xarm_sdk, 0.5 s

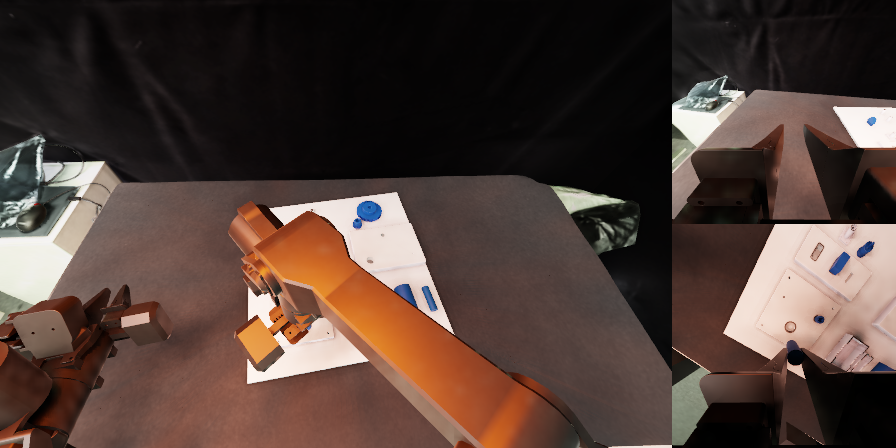R 309 21 95, 7 7 -100, 66 -75 0, 12. L 340 313 138, 93 18 -31, 19 -98 0, 23. Camera 164 -24 556, 59 -2 -81, -2 -100 1
right.set_servo_cartesian([308.8, 21.1, 95.5, -179.9, -5.7, 41.0])
right.set_gripper_position(120)
left.set_servo_cartesian([340.2, 313.0, 138.2, -179.3, -72.1, 10.0])
left.set_gripper_position(227)

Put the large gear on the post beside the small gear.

right.set_servo_cartesian([309.3, 21.0, 66.1, -180.0, -5.6, 41.0])
right.set_gripper_position(58)
left.set_servo_cartesian([340.2, 313.1, 138.0, -179.1, -72.0, 9.8])
left.set_gripper_position(228)
